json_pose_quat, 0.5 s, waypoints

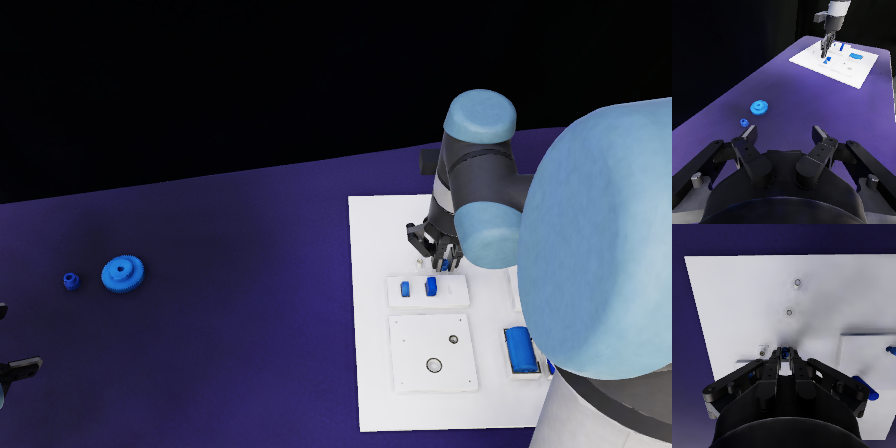R 471 -195 30, -1 0 -100, -17 -99 0, 12. L 398 364 138, 39 -66 -64, -86 -50 0, 85. Camera 7 61 803, 58 -11 -81, -19 -98 0
{"right": {"position": [0.471, -0.195, 0.030], "rotation": [0.001, 0.997, -0.083, -0.003], "gripper": 0.012}, "left": {"position": [0.398, 0.364, 0.138], "rotation": [0.210, 0.786, -0.451, 0.367], "gripper": 0.085}}

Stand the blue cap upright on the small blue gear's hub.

{"right": {"position": [0.472, -0.196, 0.053], "rotation": [0.001, 0.997, -0.083, -0.002], "gripper": 0.006}, "left": {"position": [0.398, 0.364, 0.139], "rotation": [0.210, 0.786, -0.451, 0.368]}}
